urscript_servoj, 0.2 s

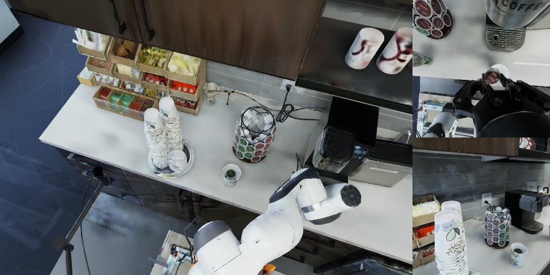R joints -29 -18 -8 -141 16 133 126, 410 -266 179, 28 8 -96, 10 -99 -5, 47. Camera -126 11 1337, 49 19 -85, 36 -93 0
servoj([-0.5134, -0.3059, -0.1483, -2.4546, 0.2838, 2.3283, 2.1995])
rq_move(120)

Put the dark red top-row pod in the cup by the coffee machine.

servoj([-0.5663, -0.1620, -0.0806, -2.2784, 0.0499, 2.1808, 2.4399])
rq_move(148)
